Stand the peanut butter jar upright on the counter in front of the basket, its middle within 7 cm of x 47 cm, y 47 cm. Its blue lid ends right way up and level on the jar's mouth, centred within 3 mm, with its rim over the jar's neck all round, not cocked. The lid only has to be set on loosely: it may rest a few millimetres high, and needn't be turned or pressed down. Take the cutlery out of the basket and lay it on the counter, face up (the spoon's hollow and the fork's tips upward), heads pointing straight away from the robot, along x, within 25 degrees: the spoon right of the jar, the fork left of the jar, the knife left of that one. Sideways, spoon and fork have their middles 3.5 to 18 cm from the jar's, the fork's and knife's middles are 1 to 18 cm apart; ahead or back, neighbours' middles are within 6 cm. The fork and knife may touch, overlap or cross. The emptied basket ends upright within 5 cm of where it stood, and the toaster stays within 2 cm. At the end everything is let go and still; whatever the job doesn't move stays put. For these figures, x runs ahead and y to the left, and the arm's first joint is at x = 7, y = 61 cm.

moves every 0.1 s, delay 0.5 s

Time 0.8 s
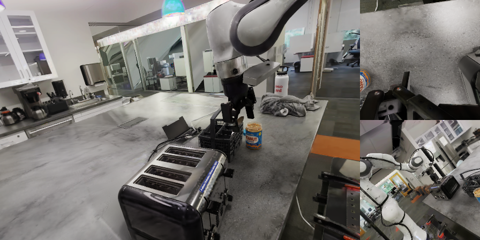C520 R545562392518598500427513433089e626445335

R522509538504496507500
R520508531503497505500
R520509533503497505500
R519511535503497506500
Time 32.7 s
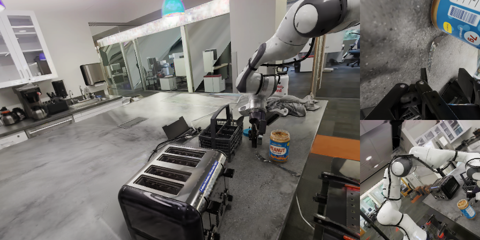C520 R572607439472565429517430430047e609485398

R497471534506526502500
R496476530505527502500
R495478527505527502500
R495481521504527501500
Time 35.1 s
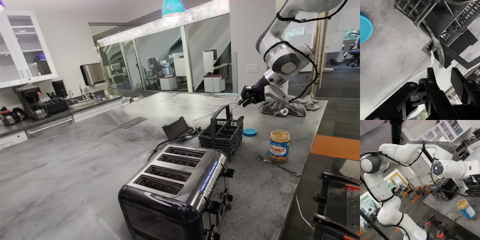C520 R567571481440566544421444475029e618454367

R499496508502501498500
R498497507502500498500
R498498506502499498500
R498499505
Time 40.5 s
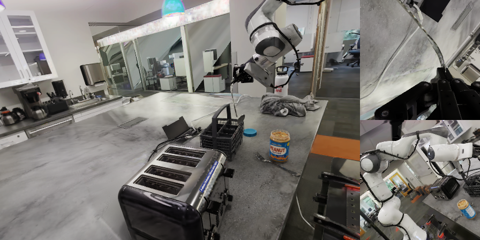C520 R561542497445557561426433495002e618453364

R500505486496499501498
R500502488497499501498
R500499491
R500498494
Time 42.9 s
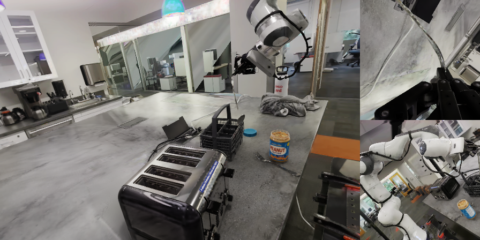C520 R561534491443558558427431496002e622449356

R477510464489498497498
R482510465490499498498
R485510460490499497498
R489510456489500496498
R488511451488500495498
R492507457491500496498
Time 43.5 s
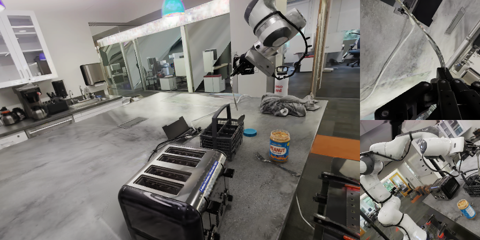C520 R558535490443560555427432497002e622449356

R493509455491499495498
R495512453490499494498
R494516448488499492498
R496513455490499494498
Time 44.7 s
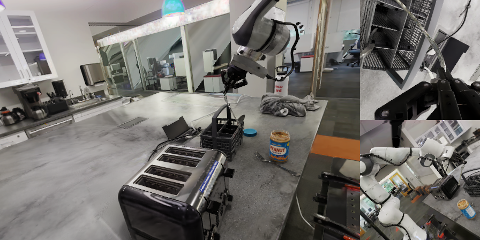C520 R543549460455584530414450512002e622447349

R522527461495499482498
R522524466496500483498
R525526469497499482498
R528528471497499481498
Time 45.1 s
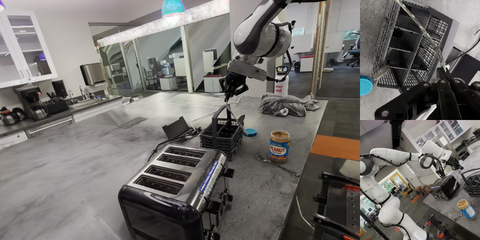C520 R543556450465591523409462514002e622447347

R526525476498499483498
R526527476498499482498
R527530476498499481498
R524526479499499483498
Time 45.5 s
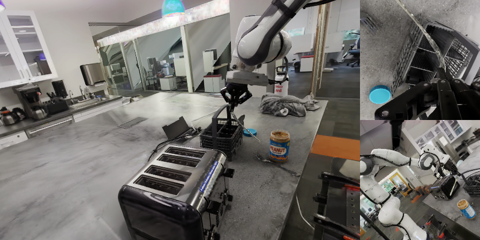C520 R546565441482597518403479513002e622447347

R524529478499499483498
R525531476499498481498
R522526478499499483498
R521529476498498482498
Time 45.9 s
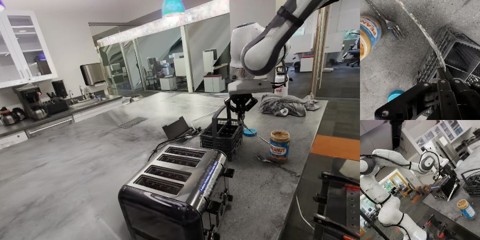C520 R553573434500599517401498511002e620447348

R522531476498498481498
R519528479499498483498
R510533487499499486498
R503537494499499490498
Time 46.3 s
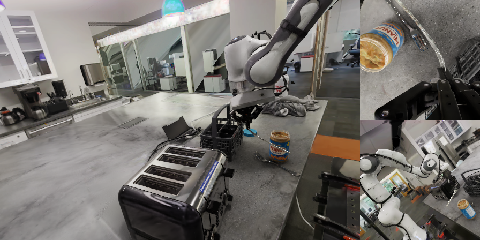C520 R560582429518597516402517509002e618449351

R499535498499500492498
R497533502499500495498
R495529504500500496498
R494524505
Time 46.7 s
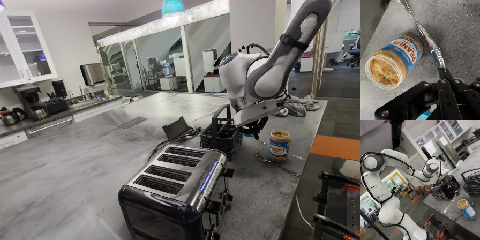C520 R566591423534593516406534507002e613451356

R494520504
R494516503
R495510502
R495509502
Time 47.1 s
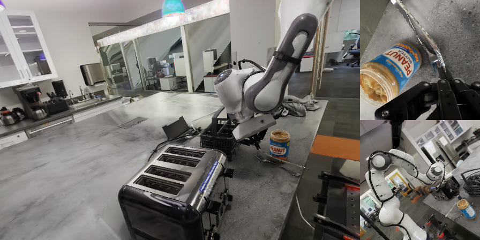C520 R567601422540590515408540506002e607456363

R496508502
R496509501
R495510501
R495511501
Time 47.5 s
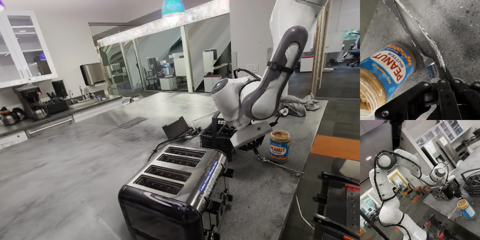C520 R566607423542589515409542506002e604460368

R496508500
R496505500
R497503500
R497501499
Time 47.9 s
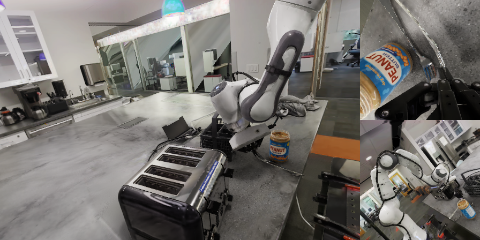C520 R565610424542589515409542506002e602461370

R498501499
R498500499
R499500498
hold
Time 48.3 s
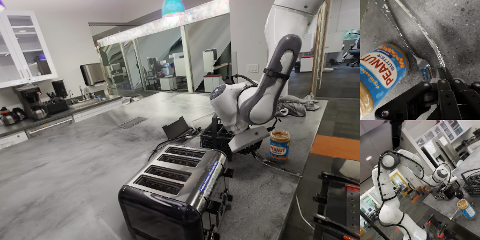C520 R564612424543589515410542506002e601463371

hold
hold
R502500499
R502500498
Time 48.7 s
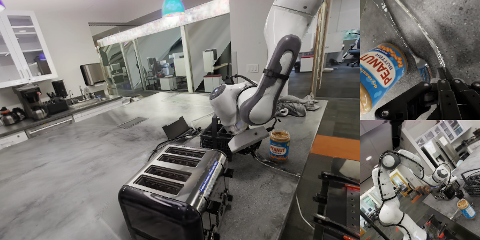C520 R564612424542589516409542506002e601463371

R501500498
R501500498
hold
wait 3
R500499500500500500516
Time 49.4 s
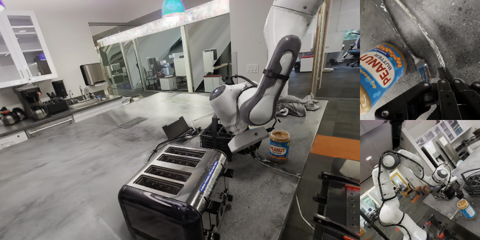C520 R564612424542589516409542506002e600463371

R500498500500500500516
R500498500500500500514
hold
R496486496
R492474493
R499453490499497505500
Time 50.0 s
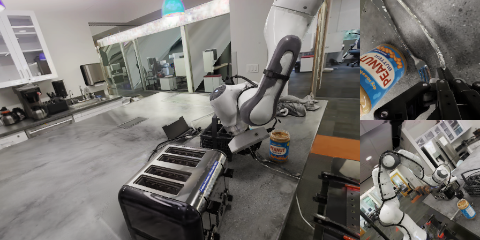C520 R564612424542589516409542506009e600463371

R509436488498494508500
R520433495497490514506
R525437504497487518506
R528452512497485521510
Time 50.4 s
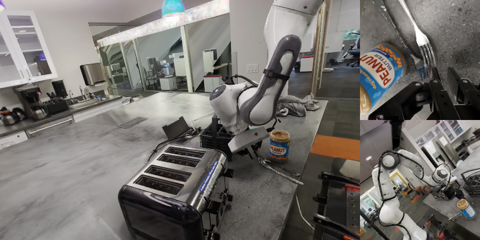C520 R563611424541590516409541506019e601462370

R527464518497484522506
R522475523498483522511
R518480527499483522507
R512481533503483521511
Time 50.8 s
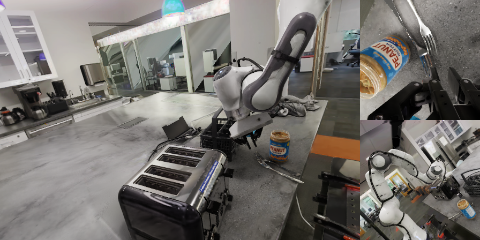C520 R562597424532593517405532501023e609454361

R508481537506484520506
R505486528506488514500
R504492516504492507500
R498490518506493507506
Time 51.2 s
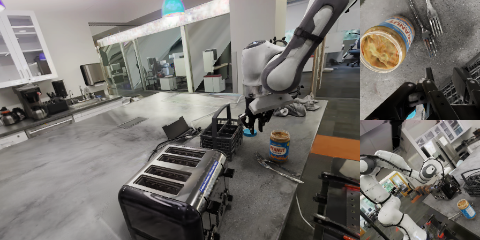C520 R568586430506598518401508487036e621448350

R494487524508492509506
R494486528509492510505
R496491522507493507500
R494492522507494505506
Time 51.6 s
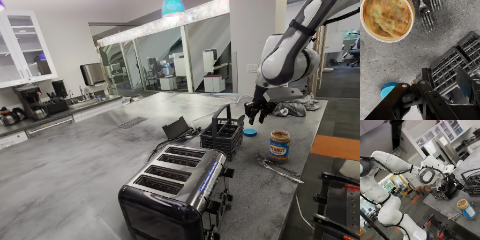C520 R571581440484596521404490475044e624447348

R491493522507495505506
R490494522507496504505
R489496521506496504500
R490498520505496503500
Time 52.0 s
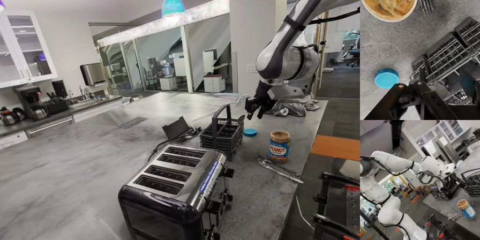C520 R571577446474593527406483469050e624447348

R490499519505497502500
R490499519505497502500
R489499518505497502500
R489499517505497502500
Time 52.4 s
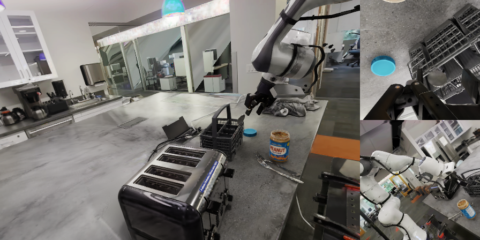C520 R570574450468589532408480466056e624447348

R490500514504497501500
R491502512502498500500
R492503510
R492503509
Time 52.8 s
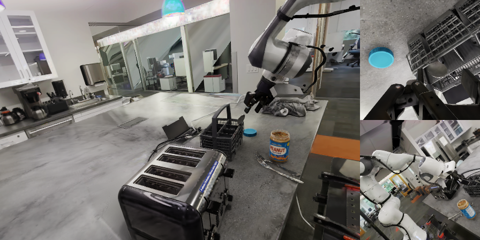C520 R570572453465587535409478464056e623447349

R492503509
R492503509
R494503508
R497503506
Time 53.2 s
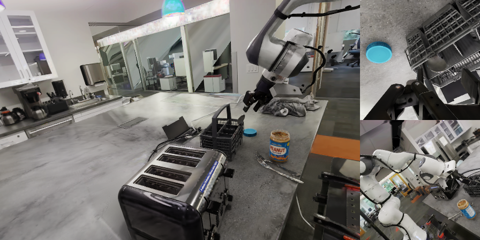C520 R569571455463585537410478463056e622448350

R499502504
hold
hold
R502498499
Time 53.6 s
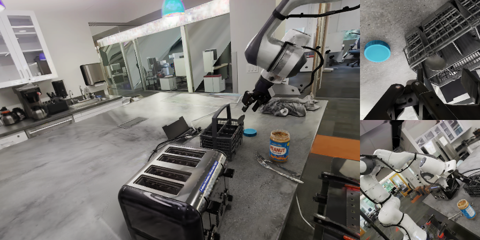C520 R568572456463585537410478462056e621448351

R502498499
R501498498
R500498498
R500498498
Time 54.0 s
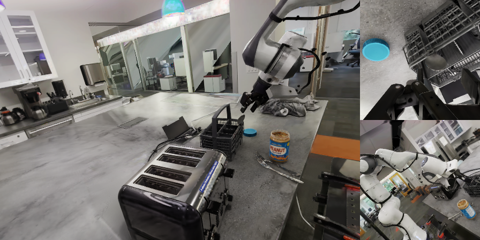C520 R567573457464585537410479461056e620449353

R500498498
R501498498
R501498498
R501498498
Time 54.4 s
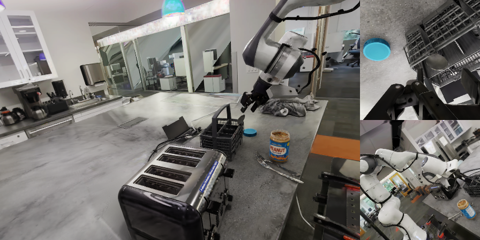C520 R567573457464585538410479462056e620449353

R501499498
R501500498
R501500497
R501501497
R501501497
R500501498
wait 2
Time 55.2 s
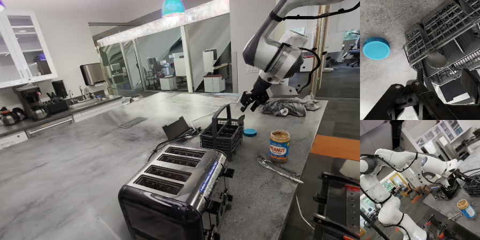C520 R567572458463585538410479462056e620448353

hold
R494513505
R489526511
R490525512
R487532521501499499500
R486537526
R486535527
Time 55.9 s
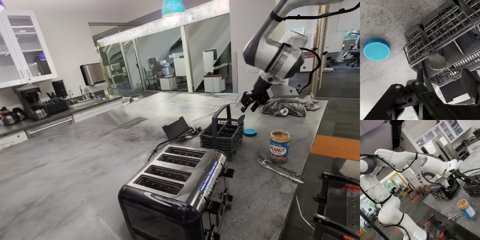C520 R567572457463585538410478462056e620449353

R488533526
R491524522
R495516518
R497510515
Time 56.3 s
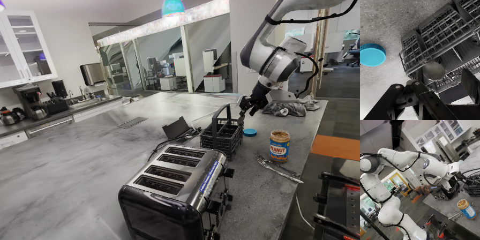C520 R565578456462585536411477460056e618450357

R498506513
R499505512
R499506511
R499506509500502499460
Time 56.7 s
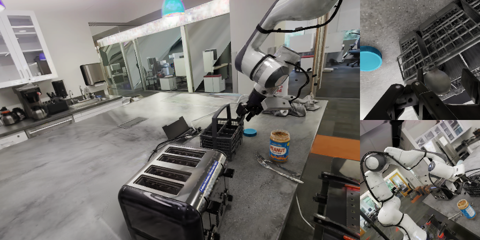C520 R562585460461585536412477459056e614454364

R499506506500501499460
R500504504500501500460
R500502502500501500460
R500501500500500500463
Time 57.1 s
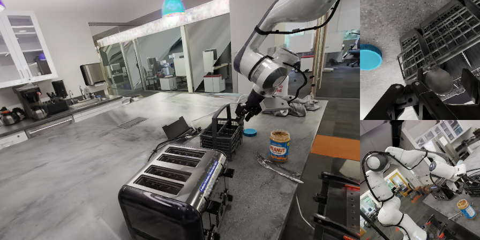C520 R561585461462585537411478460056e613455366

R501501499500500500463
R495494496500500500463
R489487492
R489467490
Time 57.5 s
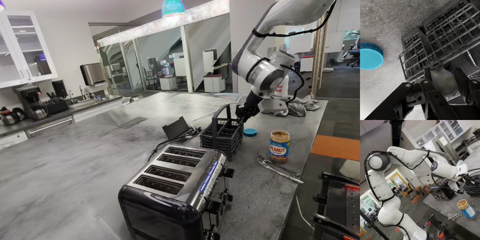C520 R561587463463585538411478461037e612456368

R491448488
R498432485
R505424481
R510422477497501502490
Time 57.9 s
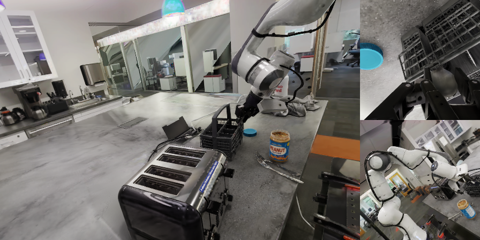C520 R560587464463585538411478461037e612456367

R514425475495501502490
R513449474495501502490
R511472474495501501490
R509493476495501500490
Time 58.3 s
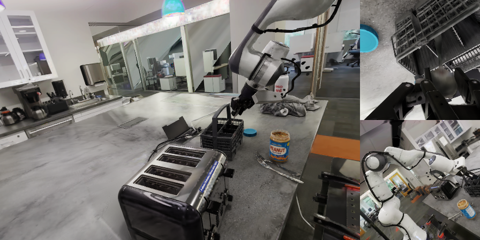C520 R556575467464584540411481459037e614453362

R507503479494501499490
R506505481494501499490
R506503483495501499490
R505500486496500500490
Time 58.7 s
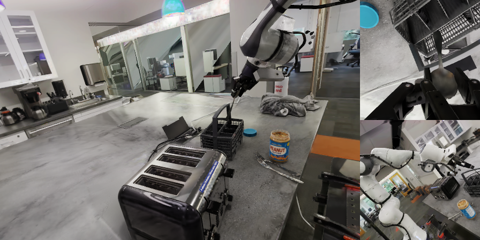C520 R558554467462583541411480459037e623447350

R504498489
R501497493
R499497496
R498499499
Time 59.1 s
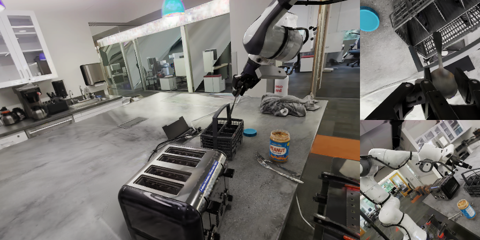C520 R559553464463584539411480460037e625447347

R498501501
R499502502
R499502502
R499502503
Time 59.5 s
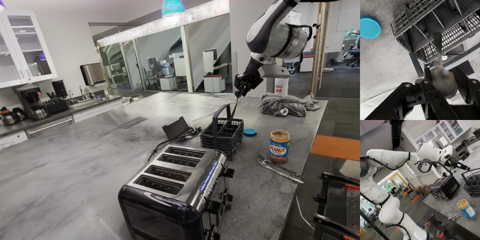C520 R560553461463585537411478461037e626446345

R499502503
R499502503
R499502503
R499501503
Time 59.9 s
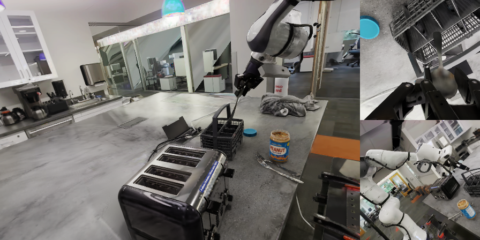C520 R560553460463585537411478460037e627446344

R499501503
R499500503
R499499503
R499498503
R499498503
R499499502
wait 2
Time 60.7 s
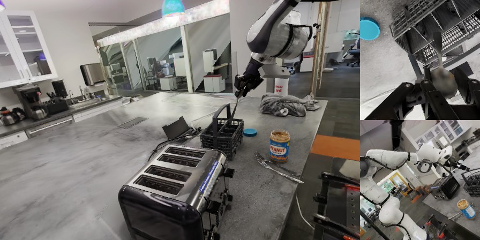C520 R560553460463585537411478461037e627446345

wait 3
R514494501497496498490
R528489501493492495490
R532487500492491494490
R540493499489490491490
R542502495486489488490
R543514493483489485490
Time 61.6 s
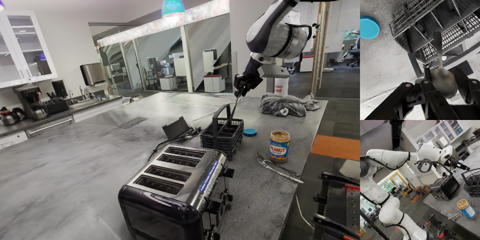C520 R560553461463585537411478460037e627446345

R543522495482489483490
R540530498482490482490
R538536501481490482490
R527528502486493487490
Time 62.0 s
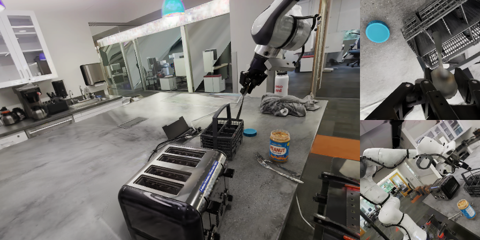C520 R568552462466590527413480455037e628446346

R526529503486493486490
R529530502485493485490
R525522501488494488490
R527525502487495487490
